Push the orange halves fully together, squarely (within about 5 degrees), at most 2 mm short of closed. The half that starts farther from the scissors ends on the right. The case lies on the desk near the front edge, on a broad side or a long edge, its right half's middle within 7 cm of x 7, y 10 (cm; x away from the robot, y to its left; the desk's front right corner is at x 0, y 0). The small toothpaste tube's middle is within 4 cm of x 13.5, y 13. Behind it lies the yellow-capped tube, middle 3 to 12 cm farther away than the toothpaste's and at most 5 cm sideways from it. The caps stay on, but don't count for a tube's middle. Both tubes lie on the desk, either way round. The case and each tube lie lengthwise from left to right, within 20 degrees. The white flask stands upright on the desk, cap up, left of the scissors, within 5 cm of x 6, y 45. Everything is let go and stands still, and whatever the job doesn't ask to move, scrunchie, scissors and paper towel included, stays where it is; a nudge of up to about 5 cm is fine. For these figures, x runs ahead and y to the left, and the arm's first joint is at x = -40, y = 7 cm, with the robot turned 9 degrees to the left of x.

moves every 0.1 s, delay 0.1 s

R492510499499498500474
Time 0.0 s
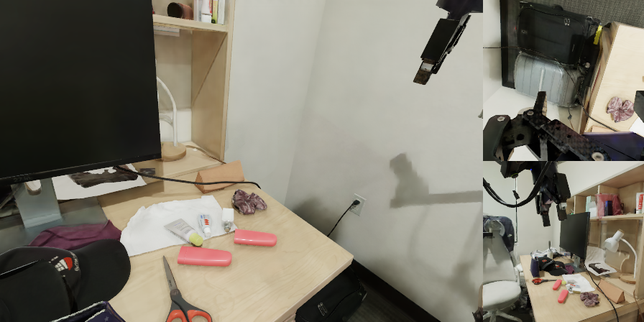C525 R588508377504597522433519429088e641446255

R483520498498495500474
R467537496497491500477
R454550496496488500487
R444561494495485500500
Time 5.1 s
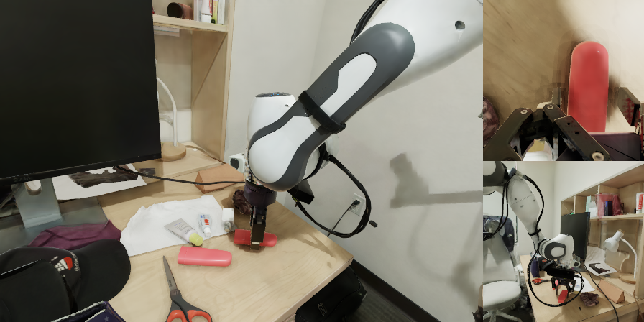C525 R515608367502600499495499400062e579466307

R499502501
hold
hold
hold
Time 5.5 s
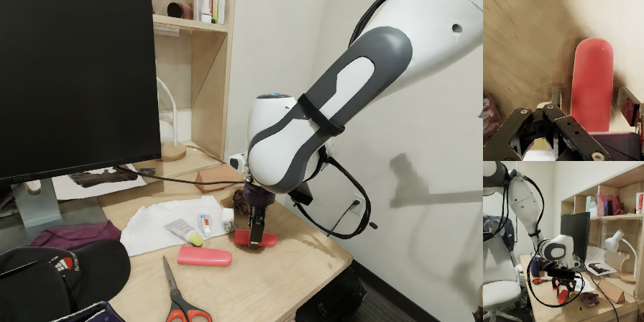C525 R515608368501600500495500400062e579466307

R501499498
R501499498
R501499498
R501499499
R501498499
R501498500
R501498500500500500460
R501498500500500500460
R501498500500500500460
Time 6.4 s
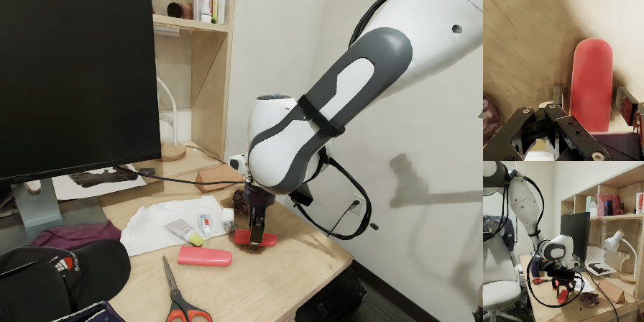C525 R515609367501600500495500400054e579466307

R501498500500500500460
R501498500500500500460
R501498499500500500460
R501499500500500500460
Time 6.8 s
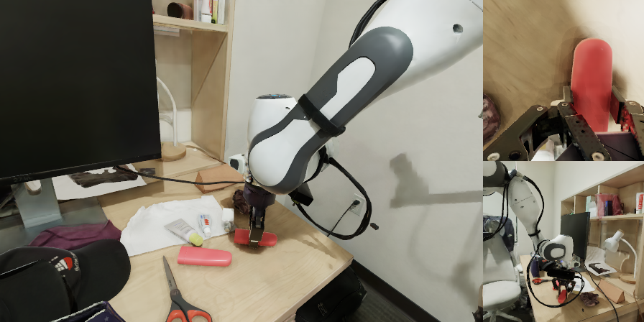C525 R515608367500600500495500400040e579466307

hold
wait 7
R500490500
R500479500
R515469494500490500490
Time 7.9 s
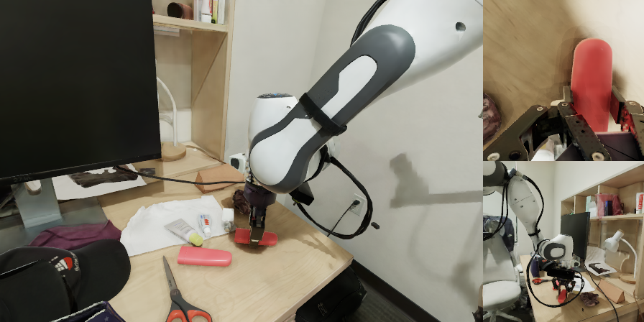C525 R515607368500600500495500400040e580465307

R530463487499481499490
R551471478499470498490
R564480472499463498490
R568492470500461498490
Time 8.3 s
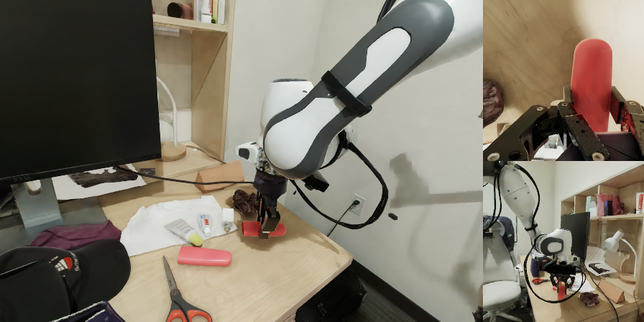C525 R521600366499600500514500401040e587459303

R565499472501461499490
R548512479502469499490
R533523485502477499490
R516526492502486499490
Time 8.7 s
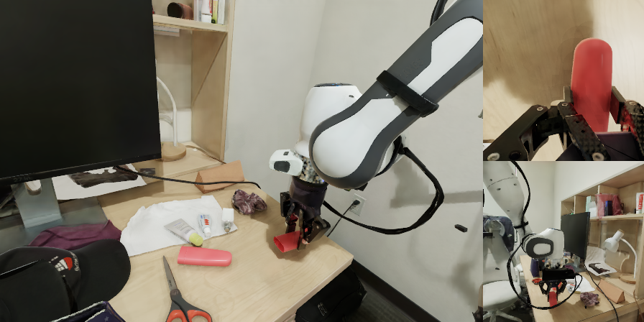C525 R539601358499600498547499412040e595453300

R506526497502492499490
R499519501502496499490
R497512504501497500490
R496507505
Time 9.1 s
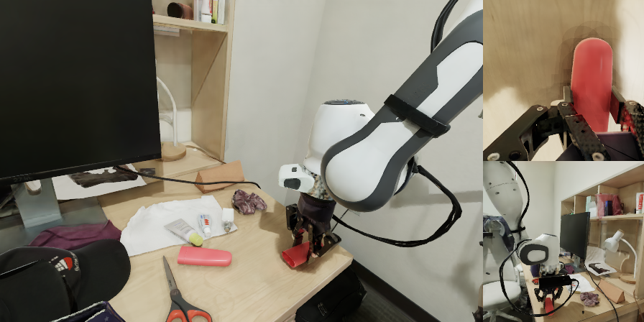C525 R543607356500600499553499415040e595454301

R496504506
R496503505
R495503505
R496503504
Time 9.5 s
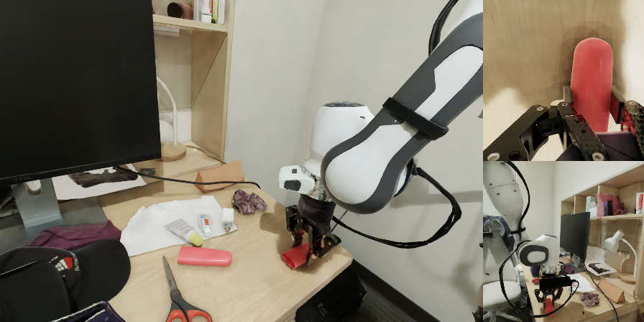C525 R543607356499600499554499416040e595454302

R497503504
R498503504
R498502503
R499501501
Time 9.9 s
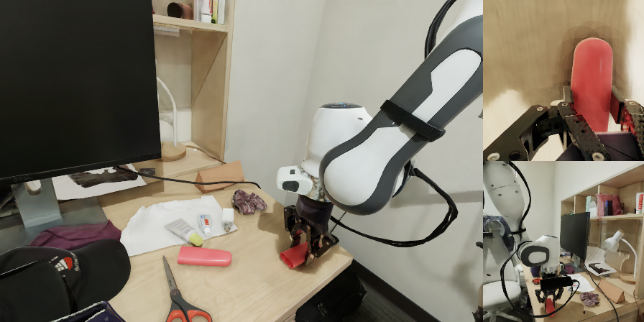C525 R542608357500600499556500417040e594455303

hold
hold
hold
hold
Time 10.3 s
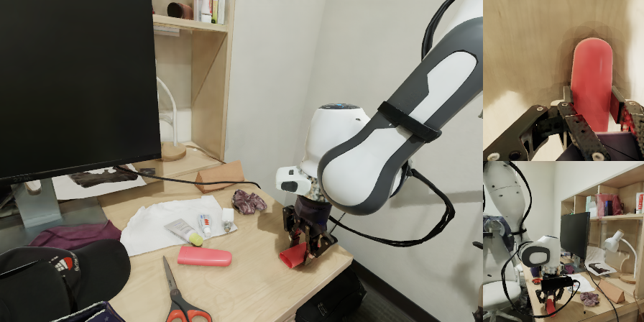C525 R542608357500600499556500417040e594455303

hold
hold
R501498499501500499517
R501497499501500499517
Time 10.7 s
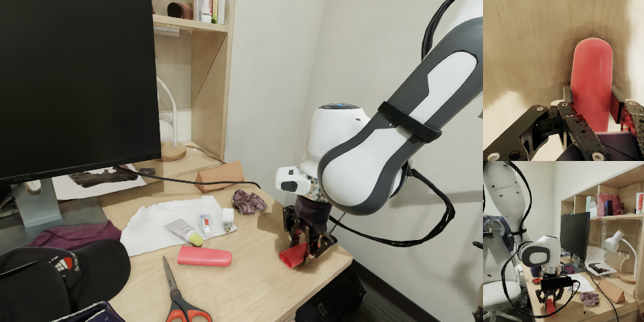C525 R542608357500600500555500417040e594455303

R500486499500500500516
R500475499500500500510
R489457500500507500500
R478443499499514499500
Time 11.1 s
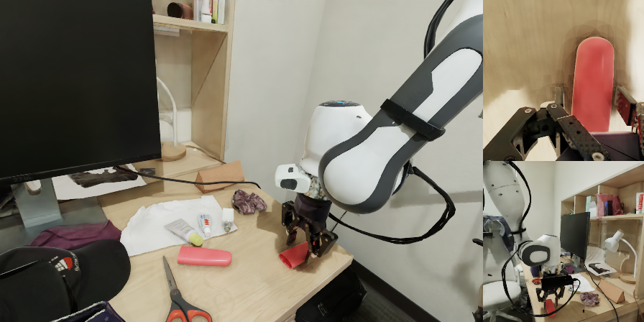C525 R541607358500600501555501416056e594455303

R455451500498527499500
R435465501498537499500
R422483502498543499500
R416498504497547499500
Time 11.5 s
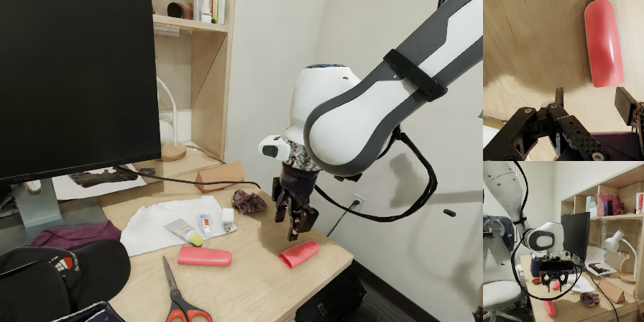C525 R528591360498600502529503404056e595452297

R413507508497548498500
R413510512496549498500
R416510513496547498500
R419509513496545498500
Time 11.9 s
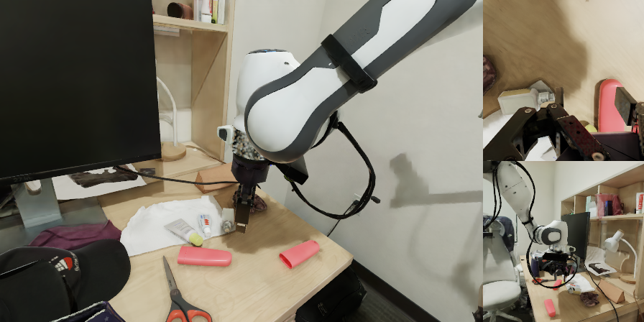C525 R503590361498600503481502402056e584459300

R429508511496539498500
R437507508496534498500
R450507506497526498500
R460506504497520499500
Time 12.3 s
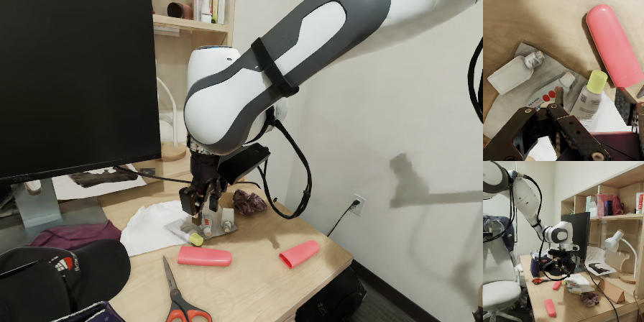C525 R483590364499600503445502417056e572469303

R474505501497513499500
R485504498496507499500
R493503497496503498500
R497502495496502498500
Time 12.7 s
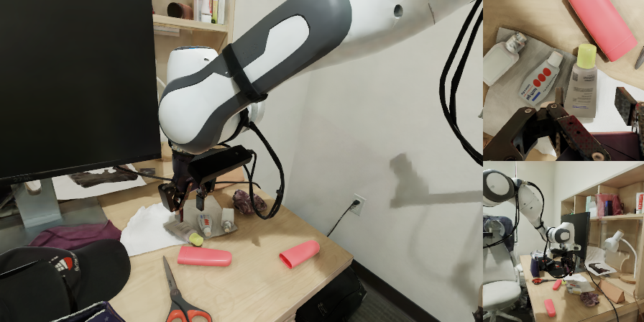C525 R475591366499600503434501425056e567475304

R498501494496501498500
R499502493496501499500
R498502494
R499502496
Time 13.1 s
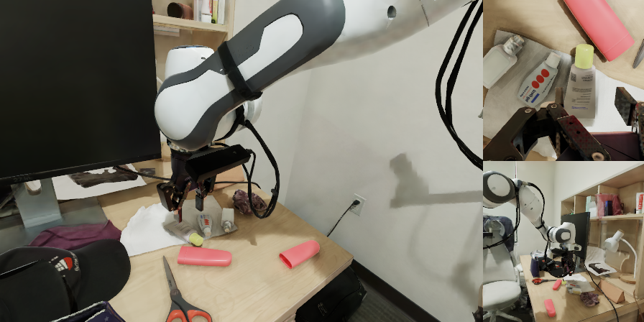C525 R475591365500600501432500426056e566476304

R500501498
hold
hold
hold
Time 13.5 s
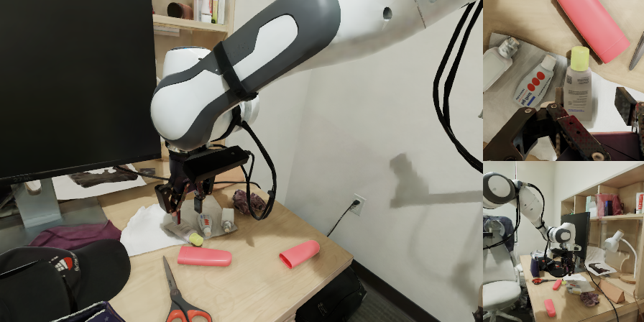C525 R475592364500600500432500426056e566477304

hold
hold
hold
hold
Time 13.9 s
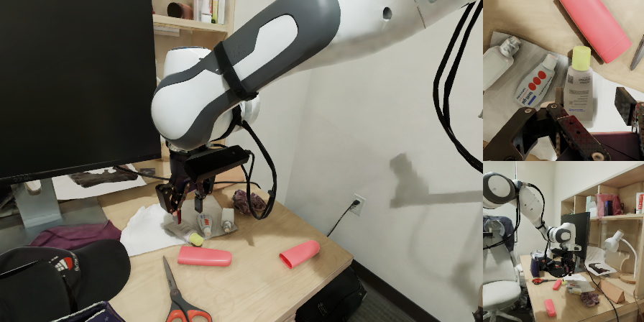C525 R475592365500600500433500426056e566477304

R500510501500501500494
R500521502500502500494
R500533502
R499541503
R496538505502502501500
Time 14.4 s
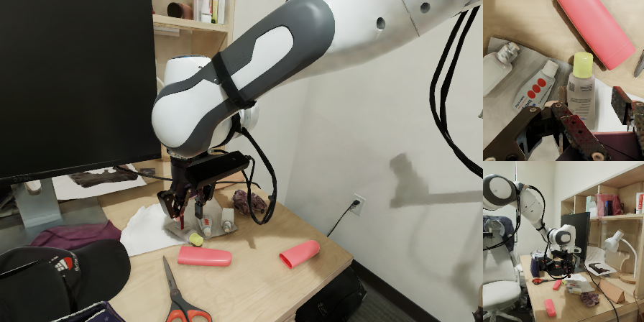C525 R476597364502600498433500426050e564479304

R495532505502502502500
R493522506502502502500
R493515505502502503500
R493508505502502503500
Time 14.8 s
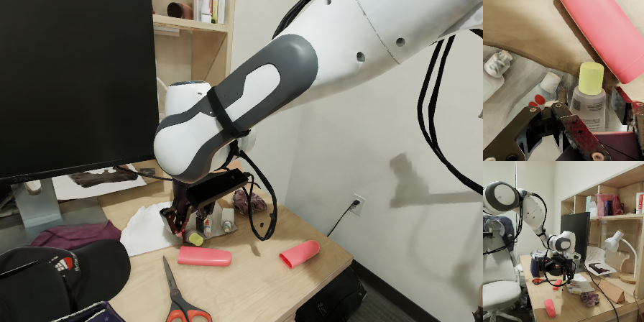C525 R477606364503600498433501426050e562483305

R493504504502502503500
R494502504502502502500
R494502504501502502500
R494502504501502502500
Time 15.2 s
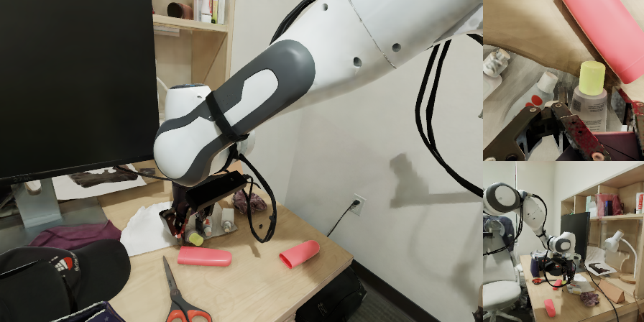C525 R476607364502600499432501426050e562484306

R495503503501502502500
R496503503
R497503502
R498501501
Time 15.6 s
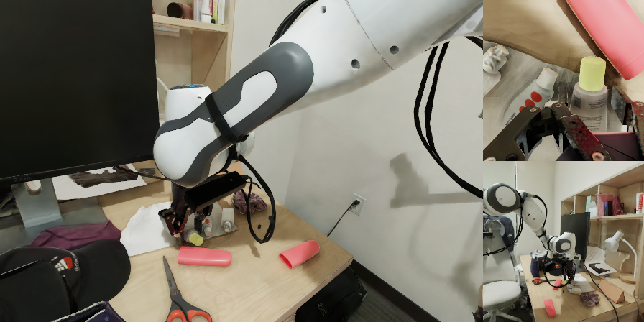C525 R475607365501600500432500427050e561485306

hold
hold
hold
hold
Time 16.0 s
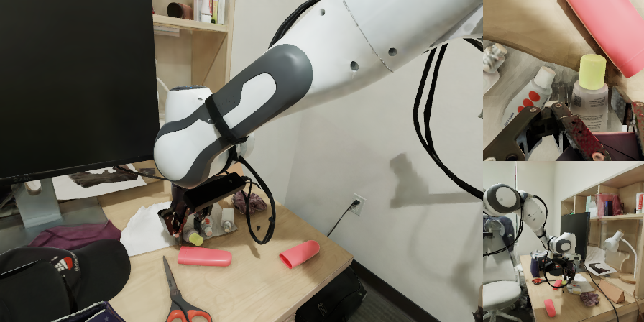C525 R475608365500600500431500428050e561485306

hold
hold
R501500499500500500460
R501500500500500500460
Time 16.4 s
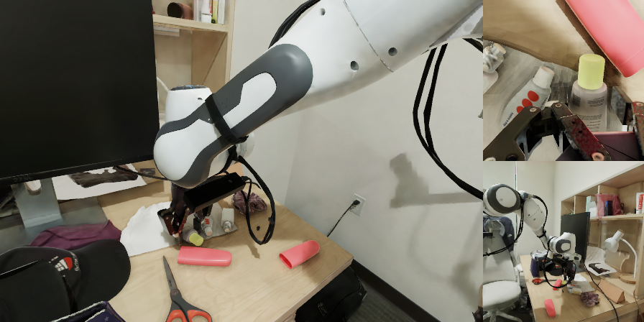C525 R475608365500600499431500428048e561485306

R501500500501500500460
R501500500501500500463
R502500499500500500470
R502500499500500499470
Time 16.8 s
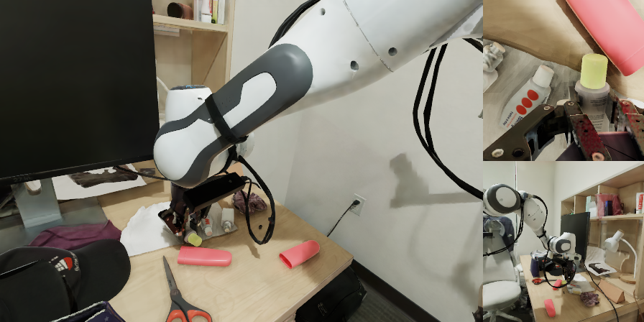C525 R474608365500600500431500428030e562485306

R502500499500500499470
R502500499
R502500499
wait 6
R502488499
R502476499
R511461502500509500490
R520449505500519500490
R535456509500532499490
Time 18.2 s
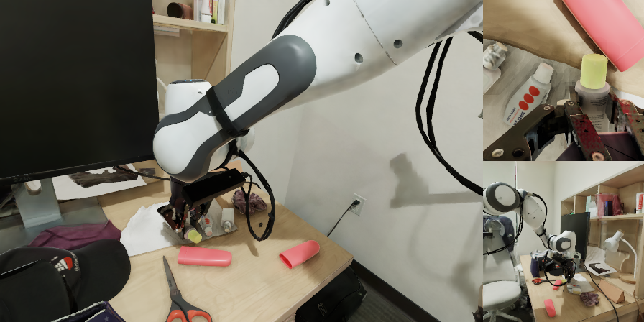C525 R475603366500600500428500431030e563482306

R546469510500541499490
R551483508499546500490
R551492506498548501490
R549495506499549502490
